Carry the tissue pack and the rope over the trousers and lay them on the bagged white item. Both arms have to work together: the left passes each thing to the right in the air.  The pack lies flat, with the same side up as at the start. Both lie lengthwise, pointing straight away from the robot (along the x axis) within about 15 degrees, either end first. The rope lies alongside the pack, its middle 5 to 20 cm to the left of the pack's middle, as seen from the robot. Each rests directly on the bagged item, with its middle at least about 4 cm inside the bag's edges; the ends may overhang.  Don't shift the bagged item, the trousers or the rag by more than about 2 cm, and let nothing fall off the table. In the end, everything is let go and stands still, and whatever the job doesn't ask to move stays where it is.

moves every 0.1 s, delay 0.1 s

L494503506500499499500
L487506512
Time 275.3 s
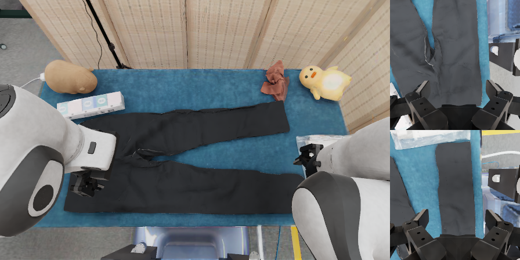C568 R569639271499600501489501401085e557553153 L445637279502600500490500400085e432554162

L476512522500497497500
L465518531499497495500
L453526542498496494500
L446531551498495493500
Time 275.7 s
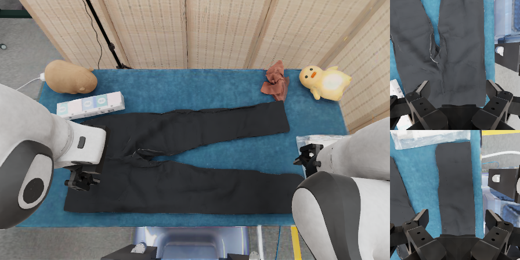C568 R569639271499600501489501401085e557553153 L438639285506600503494504400085e432552167

L441534558497495493500
L440536561497494492500
L441536564496494491500
L441537565497494491500
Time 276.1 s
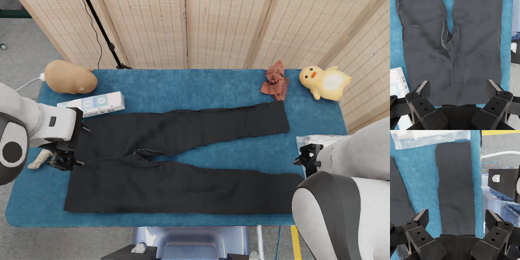C568 R569639271499600501489501401085e557553153 L420647300514599504501504400085e430547185

L440537566497494491500
L440537566498494491500
L440537566498494491500
L439537566498494491500
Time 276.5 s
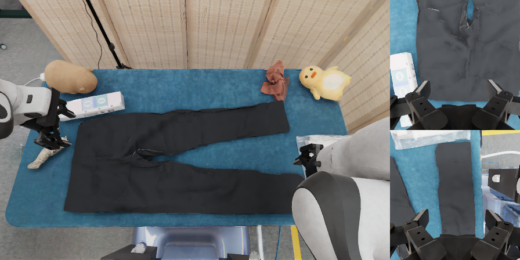C568 R569639271499600501489501401085e557553153 L403655317522597506509504400085e428548210

L439538565498494491500
L440538564498494489500
L442540564498493487500
L443541564499492485500
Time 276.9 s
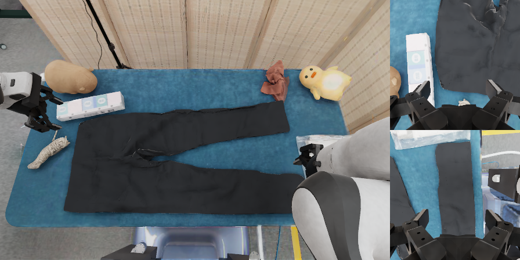C568 R569639271499600501489501401085e557553153 L385664333530595509518503402085e423556234

L447543562499494487500
L452545560499496490500
L463546554499499493500
L472545549499501495500
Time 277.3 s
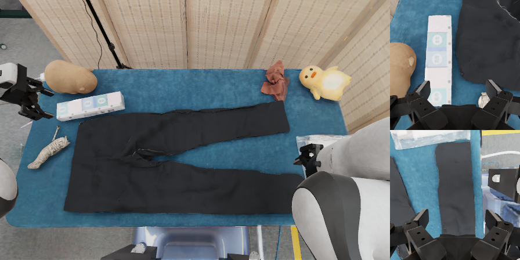C568 R569639271499600501489501401085e557553153 L370676348538592511525501403085e415571253

L486542539500502496500
L495539531500501497500
L502532521500501497500
L506525514500500497500
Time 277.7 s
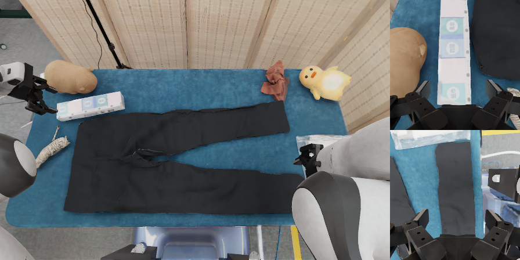C568 R569639271499600501489501401085e557553153 L366687357539592509524500403085e410584261

L505515509
L502509507
L500505506
L499504506
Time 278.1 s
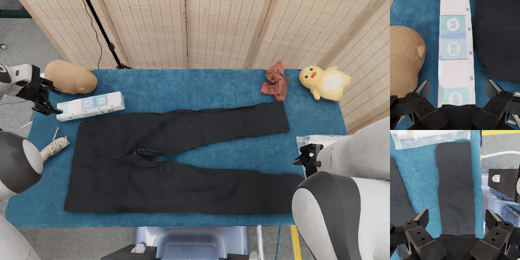C568 R569639271499600501489501401085e557553153 L367690358539591509523499403085e409587263

L499504505
L499505505
L499505504
L499505503
L500503502
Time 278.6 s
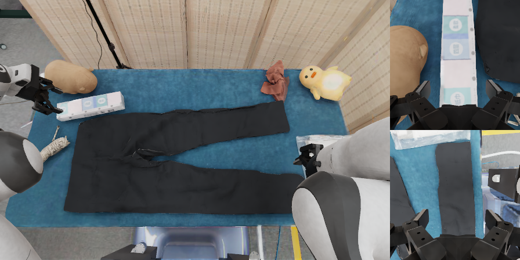C568 R569639271499600501489501401085e557553153 L367691359540591510525500403085e409588264

hold
hold
L502498499
L501498499
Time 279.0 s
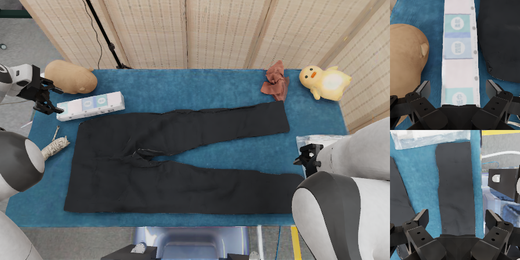C568 R569639271499600501489501401085e557553153 L367691360541591510525500403085e408589264

L501498498
L501498498
L501499498
L501499498
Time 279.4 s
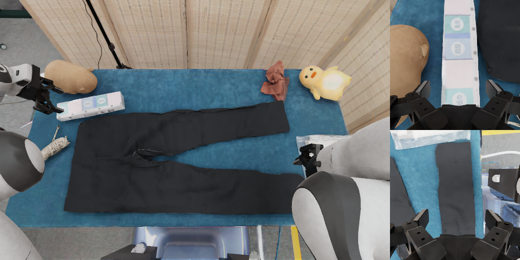C568 R569639271499600501489501401085e557553153 L367691360541591510524500403085e408589264

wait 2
L508508499
L515517498
L520529500
L520536501
L515535502
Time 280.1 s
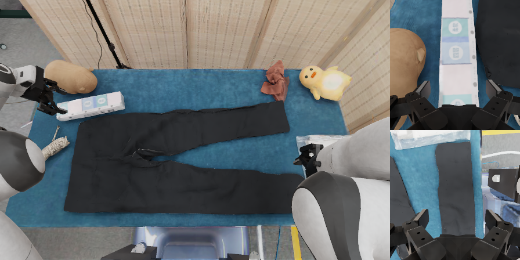C568 R569639271499600501489501401085e557553153 L371694359543590509524499403085e408589265

L511533502
L509528502501501503500
L507523502501501503500
L506520502502501503500
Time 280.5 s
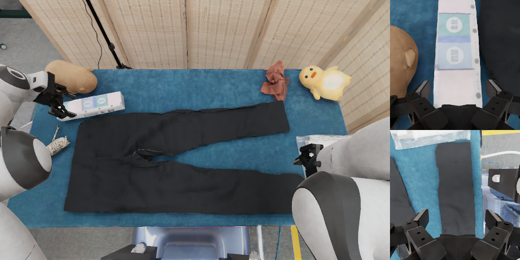C568 R569639271499600501489501401085e557553153 L375703360543590509524498403085e409592266

L505517502502501503500
L504516502502501503500
L504515501502501503500
L504515501502501503500
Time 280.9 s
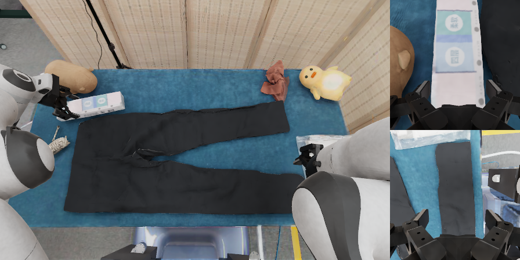C568 R569639271499600501489501401085e557553153 L376706360544590509524498403085e409594267

L505516501502501503500
L504515501501501503500
L503512501501501503500
L502509501501501503500
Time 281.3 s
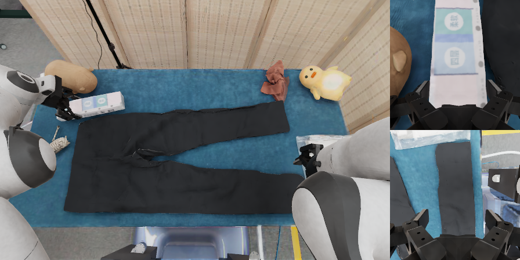C568 R569639271499600501489501401085e557553153 L377709360544589509524498403085e409595268

L501507501502501504500
L500506502502500504500
L501506500501500503500
L501504498
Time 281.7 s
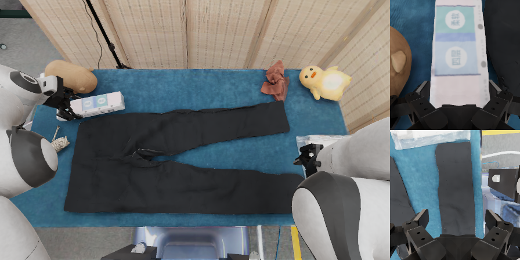C568 R569639271499600501489501401085e557553153 L378710361542590510524499403085e410595268

L500502497
L498500498
L498499499
L499498499
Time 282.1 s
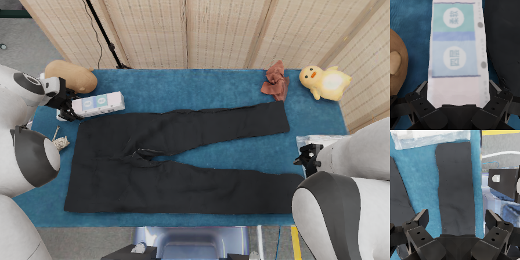C568 R569639271499600501489501401085e557553153 L378711361541591510524500403085e411595268

hold
hold
L501498500
L501498500
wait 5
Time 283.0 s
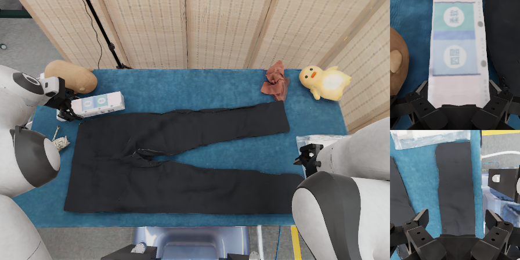C568 R569639271499600501489501401085e557553153 L377710361541591510524500403085e411595268

hold
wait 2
L501500499500500500460
L501500499500500500460
L501500500500500500460
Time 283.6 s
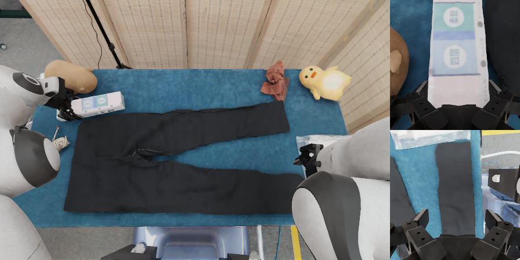C568 R569639271499600501489501401085e557553153 L377710361541591510524500403070e411595268

L501500500500501500460
L501502500500501500460
L501502500500501500460
L501502500500501500460
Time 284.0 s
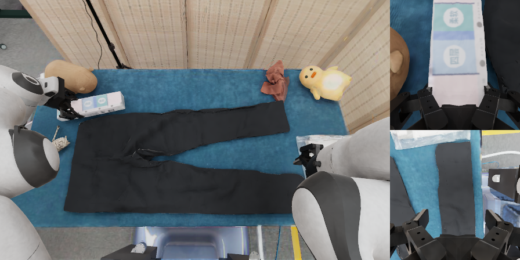C568 R569639271499600501489501401085e557553153 L377710361541591510524500403062e411594268

L501502500500501500460
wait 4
R496501503 L499492500
R493503506500500501500 L499483500
R487505510500499502500 L499467500
R481508514500499503500 L499451499
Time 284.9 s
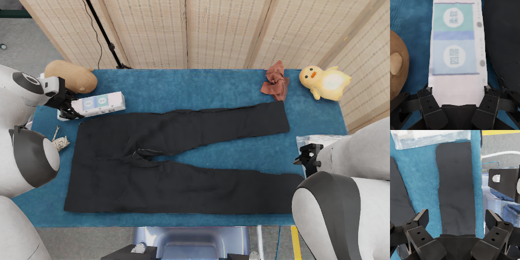C568 R569638272499600502489501401085e558553154 L378709361541591510523500403062e411593267

R474511519500499505500 L507433495
R469515523499499506500 L514421489
R465518527498499506500 L534429477497500501490
R462519530498499507500 L551440468497502501490
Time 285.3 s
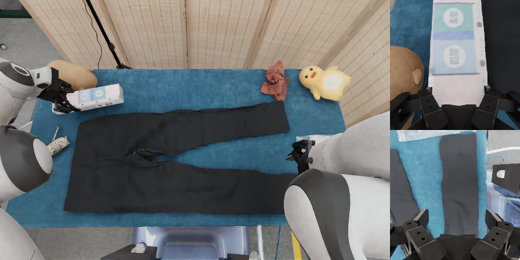C568 R563640276495600504491503400085e559551157 L382692362542590512521503402062e414584263

R459520534497499507500 L567461459496503501490
R456520537497499508500 L574478455496503502490
R455521538497499508500 L575488454497503503490
R454522539498499508500 L574492455498502504490
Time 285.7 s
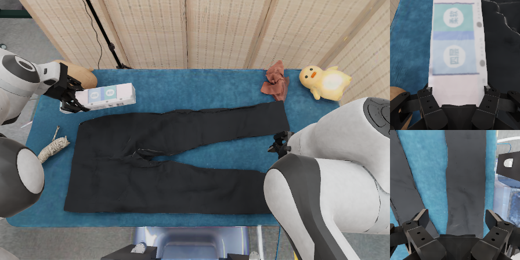C568 R552644284488599504492503400085e560548166 L404684353545589507515500401062e423570254

R454522539498499508500 L572490457499502504490
R454522539498498508500 L570488458499502504490
R454521538498498508500 L569486459500502503490
R455521537498498508500 L569485461500503503490
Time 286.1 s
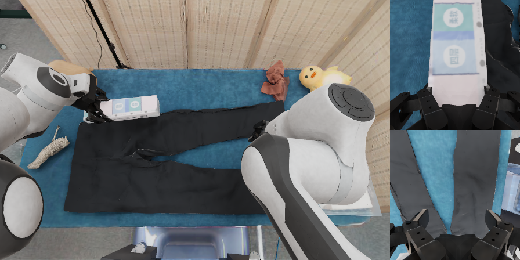C568 R540649293481598504494502400085e560546179 L428684342544590504510499401062e431561245

R457521536498498508500 L569485462500502503490
R459520534498498508500 L569486464500502503490
R463519532499497507500 L570486465501502503490
R465518531499497507500 L570487467501502502490
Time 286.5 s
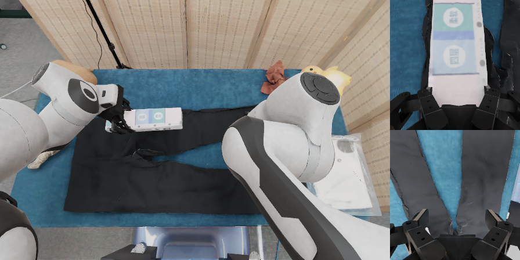C568 R529653301475597503494501400085e559546190 L451683330544590500504499400062e437555236

R467517528499497506500 L566487469501501502490
R469516526499497506500 L563487472502500501490
R471515524499498506500 L556487477502500501490
R473514523500498505500 L551487481
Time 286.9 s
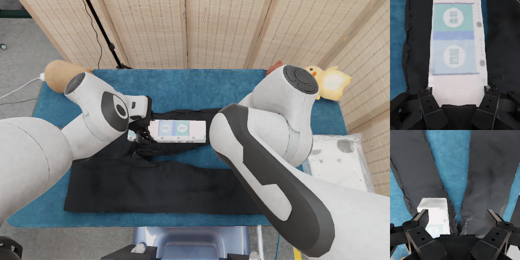C568 R522656307471596502496501400085e557546199 L472682320542591498498498400062e441552230

R477513520500498505500 L542487486502498500490
R479512518500498504500 L536487490502498499490
R481511515500498504500 L527488494502497499490
R483510514500498504500 L521489496502497499490
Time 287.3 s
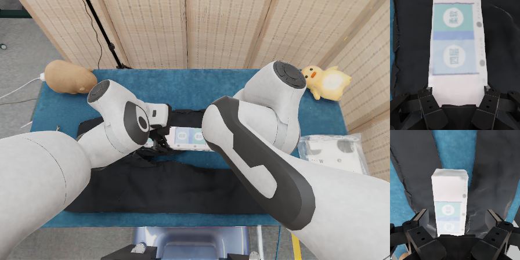C568 R518658311468595502496501400085e556547204 L484681314542591496495498400062e443551226

R486509511500498503500 L513489500502496500490
R489508508 L507489503501495500490
R491507507 L504489505501495500490
R492506506 L502489507502495499490
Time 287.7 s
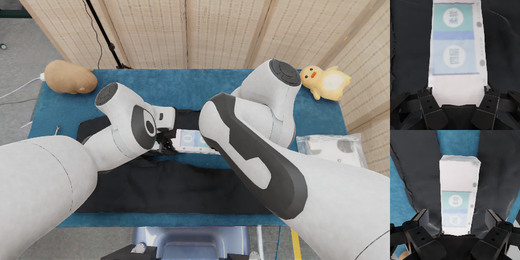C568 R516659312467595501497500400085e556548206 L487682313542591496494498400062e444551226

R492506506 L501489507502496499490
R492506505 L501489507502496499490
R493506505 L502490505501496500490
R495505504 L502492503
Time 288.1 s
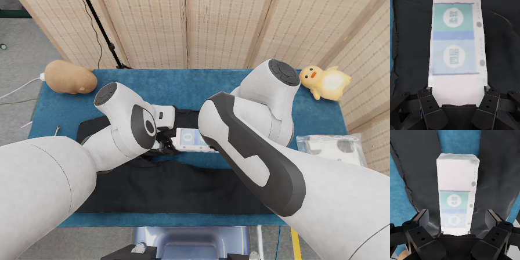C568 R515660313466594501498501400085e555548207 L487680314542591498497499400062e444551225

R497503503 L501496502
hold
L500503499
R501497499 L499503499
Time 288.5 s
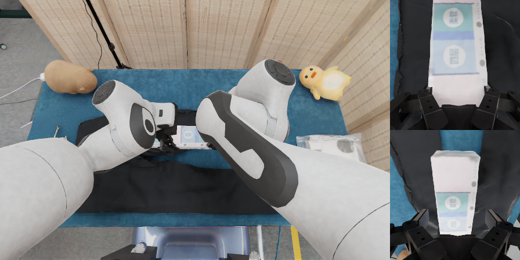C568 R514661314466594501498500400085e555549209 L488678314542591499499500400062e444550224

R501497498 L499503500
R501498498 L500502501
R502498497
R502498497
R501498497
R502498497
R502498497
R498509497
R495520496501500500500
R491530496
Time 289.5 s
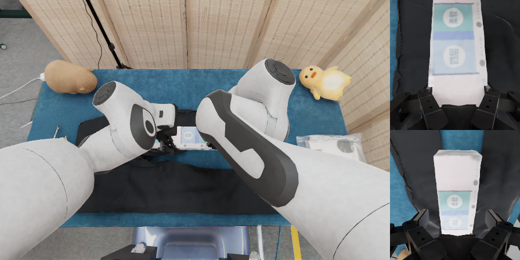C568 R514661314465594501498501400085e555549210 L488678314542591499499500400062e444550224

R489537497
R489534499
R490532501
R491528503
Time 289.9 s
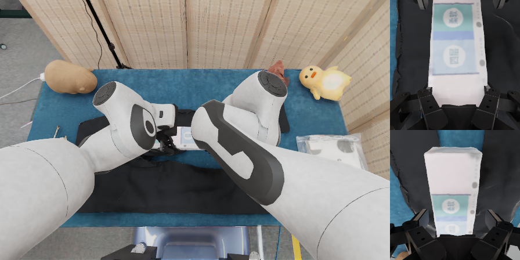C568 R511669313465594502498501400085e554550212 L487679314542591499499500400062e444550224

R492524503
R493522503
R493518502
R494517502
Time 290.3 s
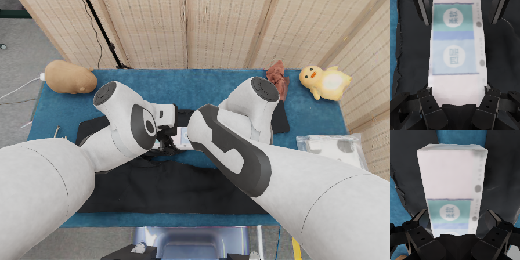C568 R510673313466594502498501400085e553551215 L488679314542591499499500400063e444550224

R494517502
R493517502
R493517502
R494515502
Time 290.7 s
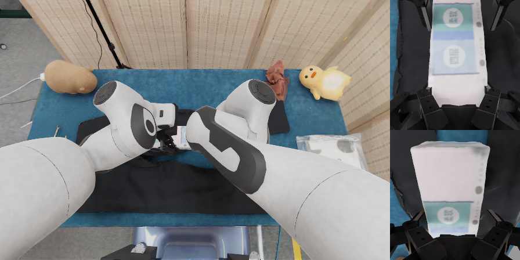C568 R509676313466594502498501400085e552551217 L488679314542591499499500400063e444550224

R495513502
R496510502
R497509502
R497507502
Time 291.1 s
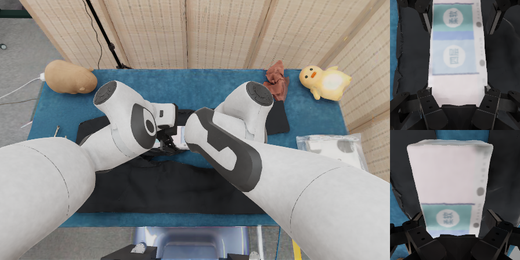C568 R508677313466594502498501400085e552552218 L488679314542591499498500400063e444550224

R498505502
R498503502
R499500502
R499498502
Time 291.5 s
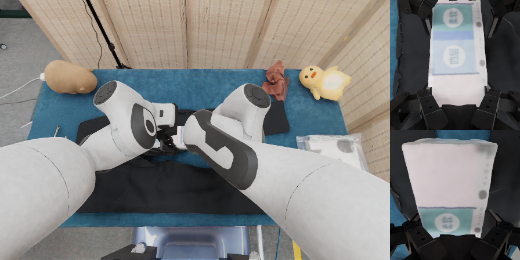C568 R508679313466594502498501400085e552552219 L487679314542591499498500400063e444550224

R499498502
R499498501
hold
hold
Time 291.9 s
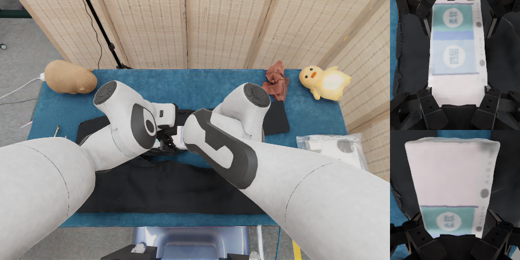C568 R508679314466594502498502400085e552552219 L487679314542591499498500400063e444550224

hold
hold
R500500499500499500460
R500500499500499500460
R500500499500500500460
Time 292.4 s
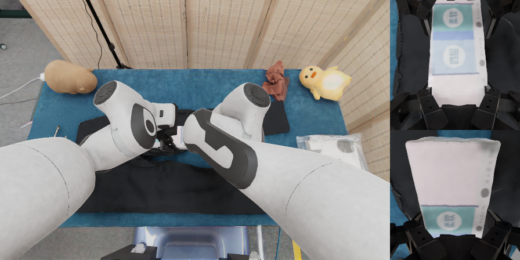C568 R508679314466594503498502400075e551552219 L487679314542591499498500400063e444550224

R500501498499500500460
R501502498499500500460 L502498500
R501501498499500500460 L502498500
R500501498499500500460 L501498501
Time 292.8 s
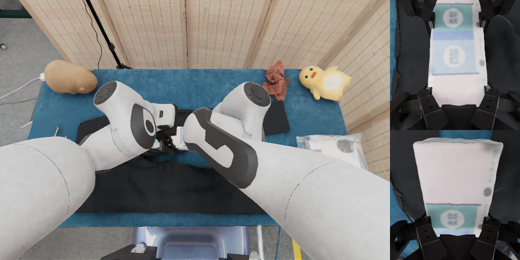C568 R508678314466594503498502400062e552552219 L487679314541591498498499400062e444550224

R500501498 L501498501
R500501498 L501498501
R500501498 L501497501
R500501498 L501497501
R500501498 L501497501501500499522
R500501498 L501497501501500499522
R500501498 L501497501501500499522
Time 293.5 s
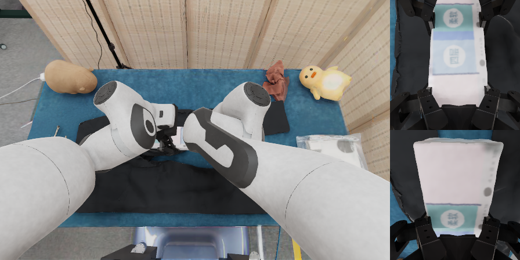C568 R508678314466594502498502400062e551553220 L487679314541591498498499400067e444550224

R501501498 L501498501501500499518
L500500499500500499505
R501498501 L499503498
R501497501 L499503498
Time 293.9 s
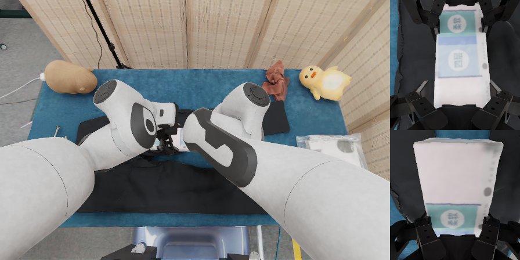C568 R508679313465594501498500400062e551553220 L488678315542591499498500400085e444550224

R501497501 L498503498
R501497501 L498503498
R501497501 L498503498
R501497501 L498503498
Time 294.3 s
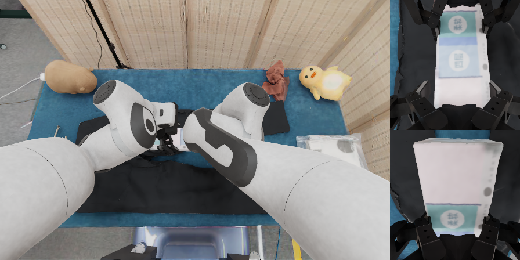C568 R508679313465594501498500400062e551553220 L488678315542591499499500400085e443550223

R501497501 L498503498
R501497501 L493494498
R501497501 L489484498
R510498500501497499490 L481468498
R519498499501495499490 L475453499
R536499497501490499490 L458445496501501502500
R551500494500486499490 L444444494501499503500
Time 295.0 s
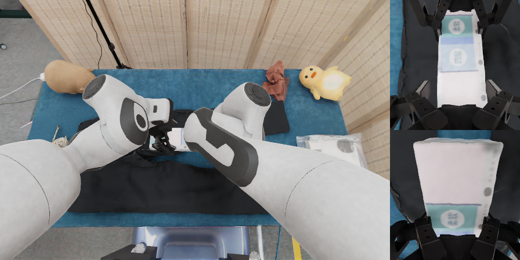C568 R510679314465594501502502400062e553553220 L483669315545589499498500400085e440548218

R569501490499481499490 L428462488500492503500
R581501487499478499490 L419483482498485504500
R589500485499475499490 L414503475497482504500
R592500484500474499490 L413514471497482504500
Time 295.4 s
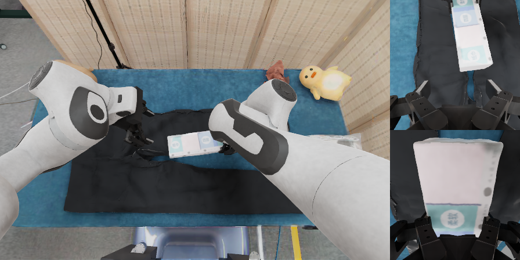C568 R530681312465594494522502402062e557552220 L462658315546589506509502400085e435546207

R592500483499473498490 L414517471497483504500
R591500484499472498490 L414516473498484505500
R589500486499472498490 L414515476499484505500
R589500490499472499490 L415514477500485505500
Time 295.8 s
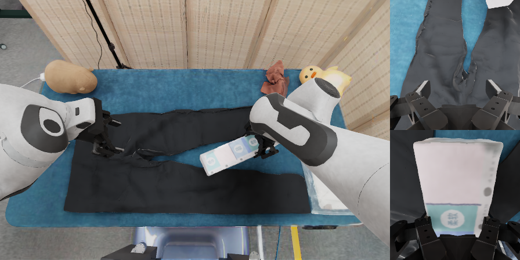C568 R558681307469594486547503412062e563552220 L437663308544589512528499404085e432546202

R590502492498472499490 L415514477500485505500
R591505493497472499490 L415514477500485505500
R592508494497472499490 L415515477499485505500
R593510494497472498490 L415516478499485505500
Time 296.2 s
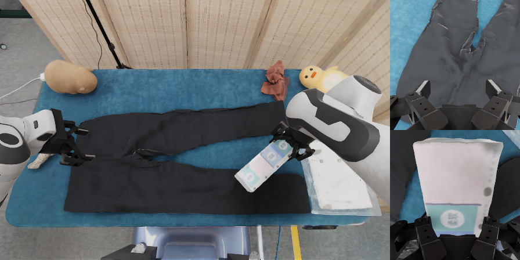C568 R583680303474594480569504428062e569553221 L412665303541589520545500411085e429546200

R594510494496472498490 L415518479498485504500
R595510493496472498490 L414521480497486504500
R595509493496471499490 L412522483496484504500
R596508493496471499490 L410523487496483504500
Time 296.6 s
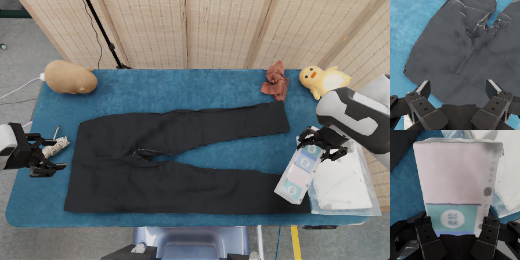C568 R610682301481595475586503449062e575557226 L388668296537589528560501420085e425546202

R592509493495468498490 L410524490496478503500
R589509493495466498490 L411526492496475502500
R578510495495467498490 L417530493496479502500
R569510495495469498490 L421532494496485502500
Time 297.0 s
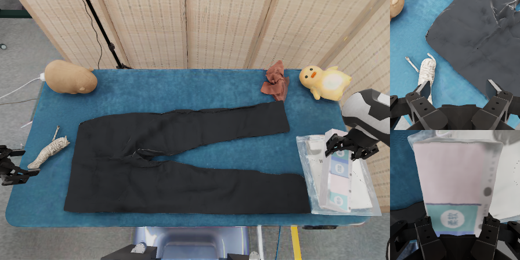C568 R634684298491595470598503479062e582561231 L363673291529589535577500436085e421548211

R565512496496478498490 L431535498496492503500
R564514496496487498490 L439538501496497502500
R559518497497493498490 L457540506497500501500
R555523497497496498490 L471542509497501500500
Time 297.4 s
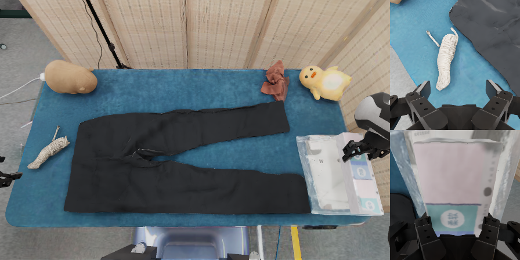C568 R649686296496595468600503495062e587566234 L346681290524590537582502443085e415552223

R541525499497497497490 L485537510497501500500
R528526501497497497490 L495532511497501499500
R518519502497497497490 L497521508
R513511502497497497490 L496512506
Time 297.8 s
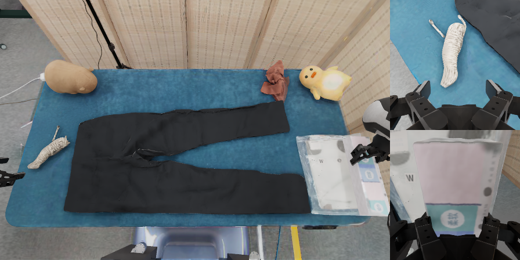C568 R657693295496595468600503496062e592570237 L344690292525590535582500442085e411557231

R512504502498497497490 L494506503
R512501502498498497490 L494504502
R511500501498498497490 L495504501
R511501500498498498490 L496505501
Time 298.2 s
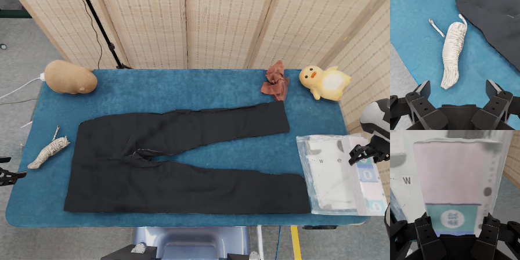C568 R657693296496595468600503496062e592572238 L343690293525590535582500443085e410558233

R509502500498498498490 L497505501
R507503499 L498505501
R505503499 L499504501
R503502499 L500502500
